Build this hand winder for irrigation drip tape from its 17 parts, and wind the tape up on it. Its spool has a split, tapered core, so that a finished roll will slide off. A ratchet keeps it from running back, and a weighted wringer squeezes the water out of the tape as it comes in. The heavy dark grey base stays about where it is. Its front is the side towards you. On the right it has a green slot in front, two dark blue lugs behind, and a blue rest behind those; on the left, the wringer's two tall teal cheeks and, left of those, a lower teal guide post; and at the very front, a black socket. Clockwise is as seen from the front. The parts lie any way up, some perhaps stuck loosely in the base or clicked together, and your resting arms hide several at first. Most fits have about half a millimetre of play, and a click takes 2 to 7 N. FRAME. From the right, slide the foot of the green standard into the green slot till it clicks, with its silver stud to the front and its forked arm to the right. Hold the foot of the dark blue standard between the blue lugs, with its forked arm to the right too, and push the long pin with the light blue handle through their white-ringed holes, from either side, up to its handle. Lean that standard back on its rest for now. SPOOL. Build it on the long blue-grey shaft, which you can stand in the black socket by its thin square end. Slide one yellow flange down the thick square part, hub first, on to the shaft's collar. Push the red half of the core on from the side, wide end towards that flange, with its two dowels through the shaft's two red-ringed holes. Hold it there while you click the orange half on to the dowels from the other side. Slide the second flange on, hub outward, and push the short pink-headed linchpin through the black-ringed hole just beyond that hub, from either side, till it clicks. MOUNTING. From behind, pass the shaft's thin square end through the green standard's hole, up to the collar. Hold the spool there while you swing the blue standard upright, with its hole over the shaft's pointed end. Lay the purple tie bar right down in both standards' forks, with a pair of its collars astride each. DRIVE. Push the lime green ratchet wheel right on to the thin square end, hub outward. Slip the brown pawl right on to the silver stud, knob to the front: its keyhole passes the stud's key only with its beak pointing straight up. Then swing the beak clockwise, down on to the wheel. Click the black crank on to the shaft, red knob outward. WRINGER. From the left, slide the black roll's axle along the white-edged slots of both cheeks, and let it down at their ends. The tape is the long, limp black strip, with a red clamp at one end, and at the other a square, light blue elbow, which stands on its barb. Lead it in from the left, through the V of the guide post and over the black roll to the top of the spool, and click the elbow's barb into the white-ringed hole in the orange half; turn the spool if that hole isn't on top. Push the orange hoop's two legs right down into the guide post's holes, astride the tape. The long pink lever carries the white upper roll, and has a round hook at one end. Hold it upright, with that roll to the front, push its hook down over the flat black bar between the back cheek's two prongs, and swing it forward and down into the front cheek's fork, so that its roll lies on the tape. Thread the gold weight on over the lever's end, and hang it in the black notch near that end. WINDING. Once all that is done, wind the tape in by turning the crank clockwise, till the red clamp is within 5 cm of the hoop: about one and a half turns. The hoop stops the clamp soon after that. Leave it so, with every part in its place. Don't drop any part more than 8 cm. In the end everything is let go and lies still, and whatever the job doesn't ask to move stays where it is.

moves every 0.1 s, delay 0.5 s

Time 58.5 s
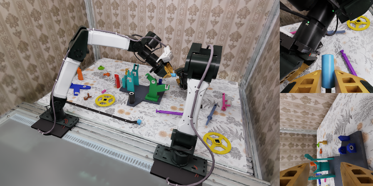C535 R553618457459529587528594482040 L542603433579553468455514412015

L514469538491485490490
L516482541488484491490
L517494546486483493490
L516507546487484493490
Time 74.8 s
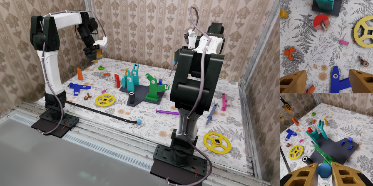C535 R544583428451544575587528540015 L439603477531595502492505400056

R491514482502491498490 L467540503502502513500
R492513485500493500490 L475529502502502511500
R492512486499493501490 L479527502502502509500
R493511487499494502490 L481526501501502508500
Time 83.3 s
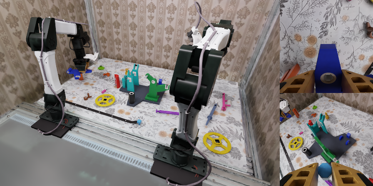C535 R548581424450550571587526543015 L419619475508600499497499400033

R517506511492512507490 L536452501511491490490
R515505510493510506490 L533456503511492490490
R516506511492511507490 L534459502510490489490
R517507512492512508490 L537462501510488489490
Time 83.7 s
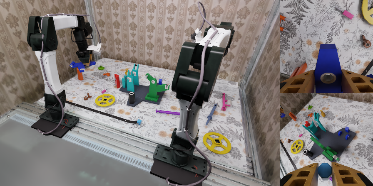C535 R551584426452553570587538530015 L426608477513599503504503400033

R518508512491513509490 L543460502511487487490
R520510513490514509490 L548463503512486486490
R521510513490515509490 L550467506512485484490
R520509513491514509490 L547470509513485484490
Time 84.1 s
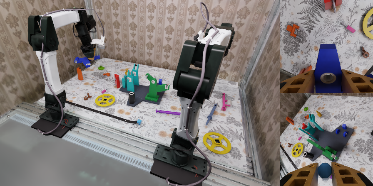C535 R554586427455555570587546520015 L434600478518598511512509401033

R520509512491515509490 L549470513515484483490
R520510512490515509490 L552470516516483483490
R519509512491515508490 L550471516516484483490
R520510512491515509490 L551472517517483483490
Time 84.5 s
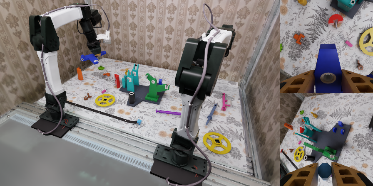C535 R557589430457558569583555506015 L444594477523596517523512403033

R521511512491516509490 L552474518517482482490
R521511512491515509490 L549477517516483483490
R521511512491516509490 L551479517515482482490
R521511512491516509490 L552480518515481482490
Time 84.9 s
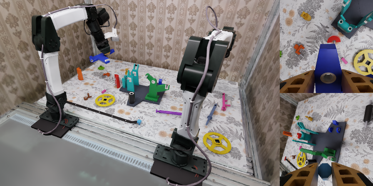C535 R561592433460561569578562490015 L458592477529592524535513407033

R520511511492515508490 L550479518515482482490
R521512511492516508490 L552478517516482481490
R522513511492517509490 L552477517516481480490
R521512511492516508490 L549476517516482480490
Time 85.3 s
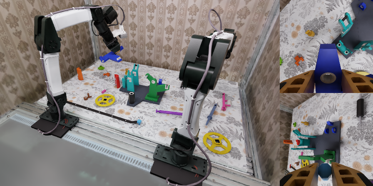C535 R564595435463564568569568474015 L471590477535587535548516414033

R521515512492516508490 L551477516515482479490
R521517514492516509490 L552475517516481478490
R520516514493515508490 L550472516516482478490
R517520517493516509490 L553470515517482477490
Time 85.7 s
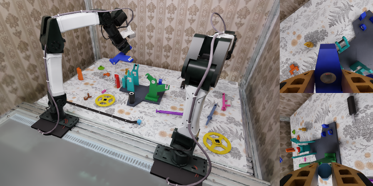C535 R568598438466566567558571460015 L484591478537581546560516422033

R515524520493516509490 L555466515518481475490
R513525521493515509490 L554462514518482474490
R510531521492514510490 L554466513517482474490
R505534521491514511490 L552468513517481474490
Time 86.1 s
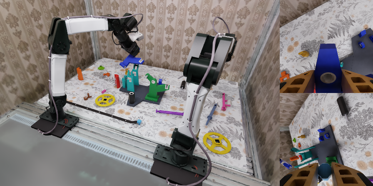C535 R571603440468569565545572447015 L497596479536576554571516431033

R501534521491513511490 L550469513517481474490
R499535520491513511490 L550474510516482474490
R499537518491513510490 L549477508515484474490
R499539517491513510490 L548478507515484474490
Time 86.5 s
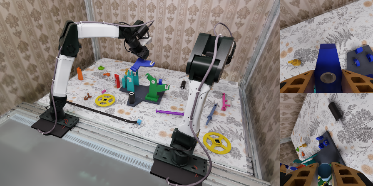C535 R576608445471570565530572437015 L510600480534569564580515442033

R499533513492510508490 L539473506514487477490
R497538514491512510490 L532478505513489478490
R495544515490514511490 L528484503512490480490
R495541513490513510490 L524481504511491481490
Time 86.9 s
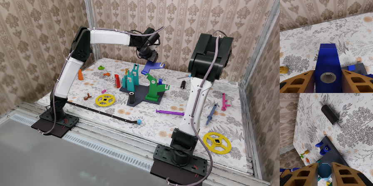C535 R576616451471571564514569429015 L523606482532561573588511453033

R493546512489514511490 L520487502510493484490
R493546512489515511490 L517485500509495485490
R493542511490513509490 L514479500509495485490
R490541509490512508490 L511480499508495486490
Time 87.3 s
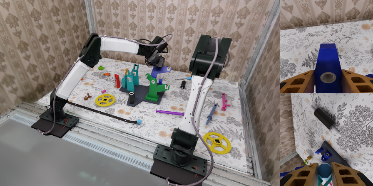C535 R575623456470572562501565424015 L532613483530555578592507460033

R489536506491511507490 L510481498508496488490
R489533505492510506490 L509482497507496489490
R491530503493508505490 L509480497507496490490
R491526502493506504490 L510477497508496489490
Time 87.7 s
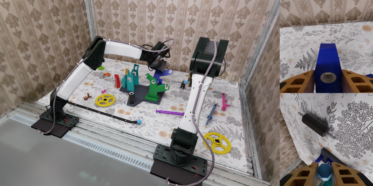C535 R573634460470574560485558420015 L535618484529552580593504463033

R491523501494505503490 L510477497508496489490
R490521501494504502490 L510477497508496489490
R489521500495503502490 L510477498507496489490
R491521498495502501490 L510476498507496489490
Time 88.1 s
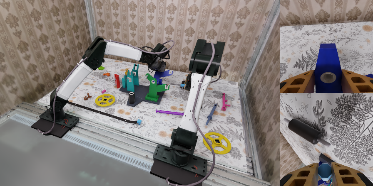C535 R570640463469576558474552419015 L535620484529552580593504464033

R491521497495502501490 L509478498507497490490
R491521497494502501490 L507480500505498491490
R491520496494501501490 L504484503504498493490
R493519496494501501490 L502485504503499494490
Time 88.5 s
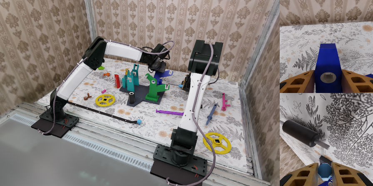C535 R568642465469576558469550419015 L535620484529551581593503464033

R495519495495501501490 L501487504502499496490
R497518495495501501490 L500490502
R497518495495501501490 L499492501
R496518495495501501490 L500492501
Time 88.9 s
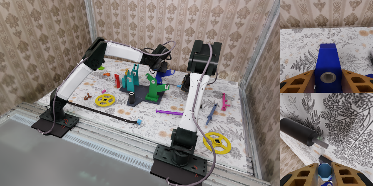C535 R566643465469576557468549419015 L537618482530546583594501466033

R497516496496501500490 L500493501
R497510497 L500493501
R499504499 L500493501
L500493500
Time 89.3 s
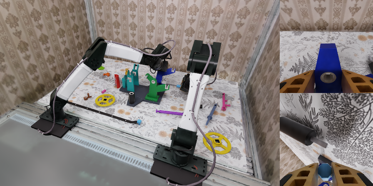C535 R566644465468576557468548418015 L538617483530544585594498467033

L500493500
L500493500
L500493500
L501493499
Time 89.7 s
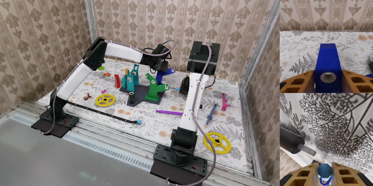C535 R564648464468578554467544417015 L538617483530544585594498467033

L501493499
L500494500
L500497500
L500499499
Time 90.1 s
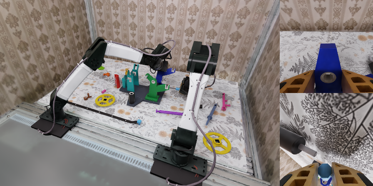C535 R565648464469578554467545417015 L538617483530544585594498467033

L500502499
L499504499
L499504500
L500504499
L500503499
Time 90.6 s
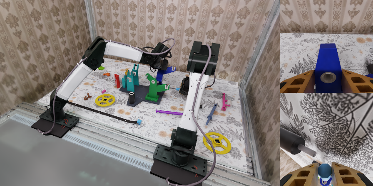C535 R565648464469578554467545417015 L538614483531543585594497467033

L500503499
L500503500
L500503500
L501504500
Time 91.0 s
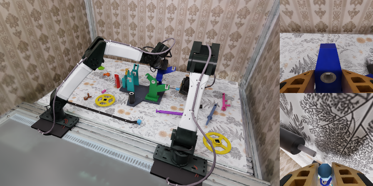C535 R565648464469578554467545417016 L538614483531543585594497467033

L501506500
L502508500
L503509500
L503511500
L503512500
L503514501
L503515500
L503517500
L503519501
L502520501
L501522500500500501490
L502522500
L501521500
L502518501
L502518501
L502518501
L502518501
L501517501
L501516501
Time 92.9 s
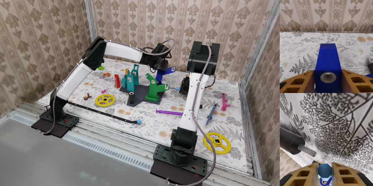C535 R565648464469578554467545417016 L538616483531543585594498467033

L501514500
L501513500
L500512500499500503490
L500511500499500503490
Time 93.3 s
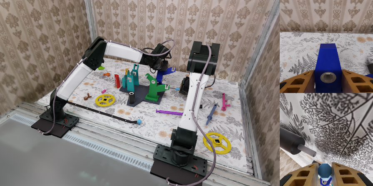C535 R565648464469578554467545417016 L538616483531542585594497467033

L499506500
hold
hold
hold
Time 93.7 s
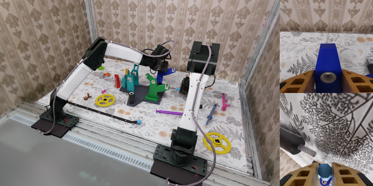C535 R565648464469578554467545417016 L539618483532542585594496467033

L499501499500499502490
L498500499
L498500499
L498500500
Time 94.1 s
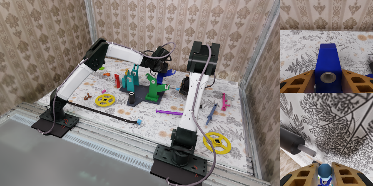C535 R565648464469578554467545417016 L539620483531543585594497467033

L498500500
L498500500
L498500500
L498499500
L498499500
L498499501
L498499501
L498499501
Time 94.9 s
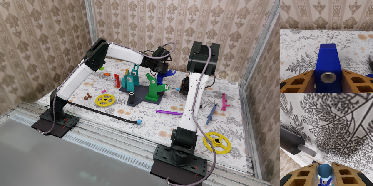C535 R565648464469578554467545417016 L539620483531543585594497467033

L498499501
L498499501
L498499501
L498499501
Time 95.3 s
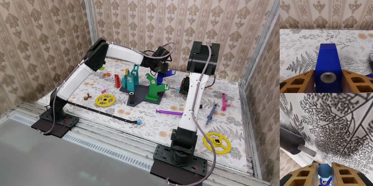C535 R565648464469578554467545417016 L539620483531544585594498467033

hold
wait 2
L500503500
L501506500499500500490
L501506500
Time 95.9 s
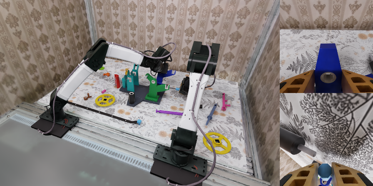C535 R565648464469578554467545417016 L539620482530543585594498467033

L501508500
L501510499
L501513499498500500490
L501515500
L501516500
L501516499498500501490
L501515499
L501513499
L501511499
L501510499
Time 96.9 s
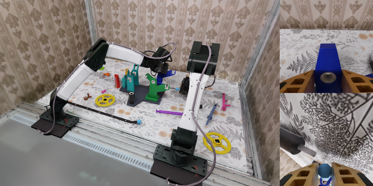C535 R565648464469578554467545417016 L539620482530543585595498468033

L501510499
L501510499
L501509499
L501506499
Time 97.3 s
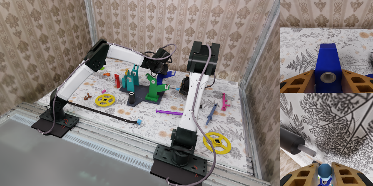C535 R565648464469578554467545417016 L539622482529544585595498468033

L501503500
hold
hold
R500497501
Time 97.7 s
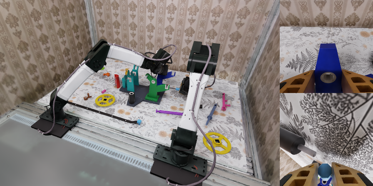C535 R565648464469578554467545417016 L539623482529544585595499469033

R499495503
R498496503
R497497503
R497497503
R497497503
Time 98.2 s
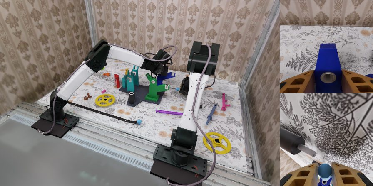C535 R565648464469578554467545417016 L539624482529545585595499469033

R497496503
R497496503
R497497503
R498497503
R500497503
R501497502
R502497502
R502497502
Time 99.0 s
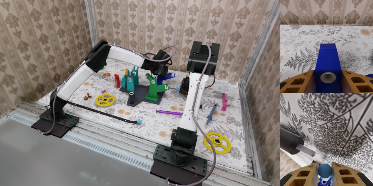C535 R564648464469578554467544417016 L539625482529545584595499468033

R502497502
R502497502
R502497502
R502497502
R501497502
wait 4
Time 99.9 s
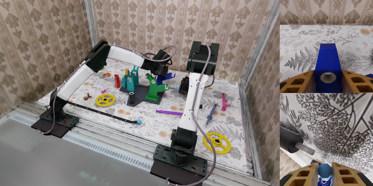C535 R563648464468578554467544417016 L539625482529545584595499468033

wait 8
R500499501
R501499502501501499490
R500499502
R499500502
R498500502
R497501502
R497502502500500500490
R496502501
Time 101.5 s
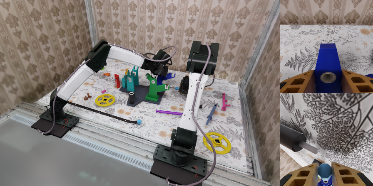C535 R564647465469578554467545417016 L539625482529545584595499468033

R498502501
hold
hold
R501502500
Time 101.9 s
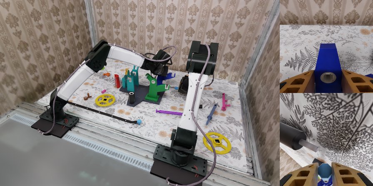C535 R563647465469578554467544417016 L539625482529545584595499468033

R501502500
hold
hold
hold
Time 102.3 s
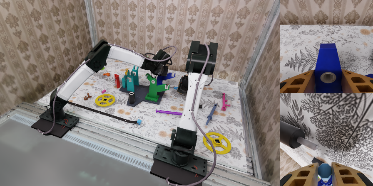C535 R562647465469578554467544417016 L539625482529545584595499468033

hold
R500502500
R500502499
R500503498
R500503498
R500503498
R500502499
hold
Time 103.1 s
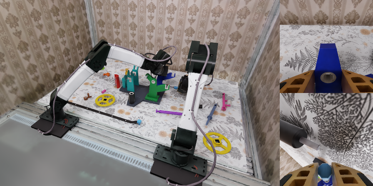C535 R562647466470578555467545417016 L539625482529545584595499468033

hold
hold
hold
hold
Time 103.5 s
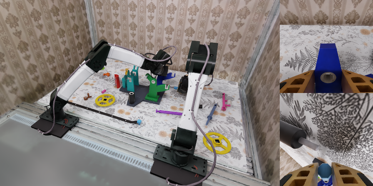C535 R562647466470578555467545417016 L539625482529545584595499468033

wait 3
R498500501501500500490
R496499502
R494499504
R492497506
R492497506
R489497506
R486497507
R485496507502498501490
R482496507502497501490
R500500500500500500490
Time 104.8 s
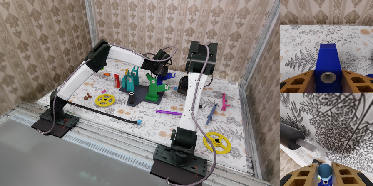C535 R562648466471579554466545417016 L539625482529545584595499468033

hold
hold
hold
R500499499
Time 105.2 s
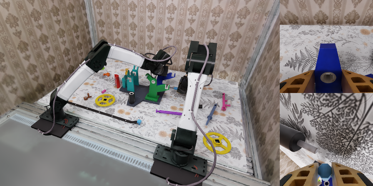C535 R562648466473579555465545418016 L539625482529545584595499468033

R501499497
R502496497501498501490
R502494498503497501490
R501494498503496502490
R501495497503495502490
R501495498503496502490
R501495498502497501490
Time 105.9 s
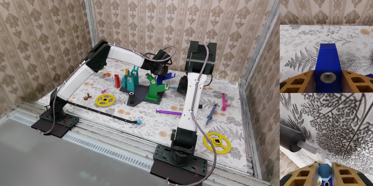C535 R562648466473580554465545418016 L539625482529545584595499468033

R501496498502497501490
R501496499
R501496499
R502496499
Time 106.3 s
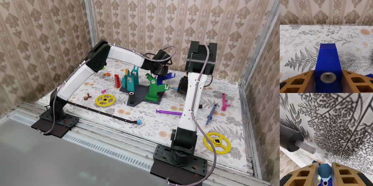C535 R562648466471579555466545417016 L539625482529545584595499468033

R502497499
R501497499
R500498499
R499498500
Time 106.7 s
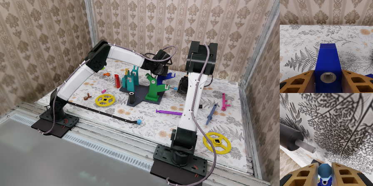C535 R562648465470578555467545417016 L539625482529545584595499468033

hold
hold
hold
hold
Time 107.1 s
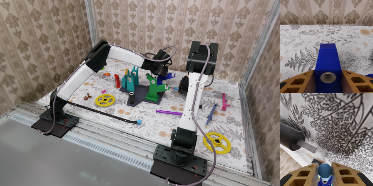C535 R563648465469577555468546417016 L539625482529545584595499468033

hold
hold
hold
hold
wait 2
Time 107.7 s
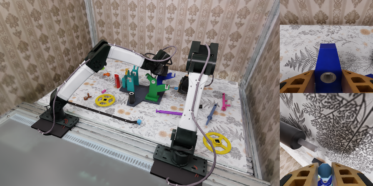C535 R562647465469577555468546417016 L539625482529545584595499468033

R500499501500501499490
R500498502
R499498503
R499499503
R498500502
R497501502
R497501502
R497501502
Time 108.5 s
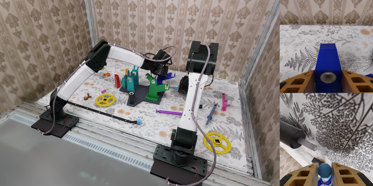C535 R562647465469577555468546417016 L539625482529545584595499468033

R497502502
R497502502
R497502502
R497502502
R498502501
R499501501
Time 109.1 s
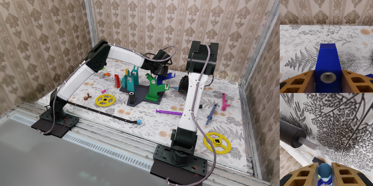C535 R562647465469577555468546417016 L539625482529545584595499468033

hold
hold
hold
hold
hold
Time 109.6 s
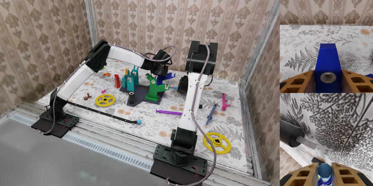C535 R561647465470578555467546417016 L539625482529545584595499468033

hold
hold
R500500499499501500490
hold
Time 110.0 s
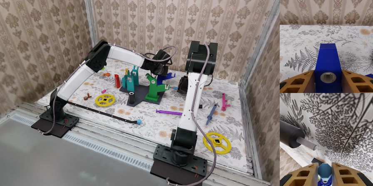C535 R562647465470578555467546418016 L539625482529545584595499468033

hold
hold
hold
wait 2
R499501499
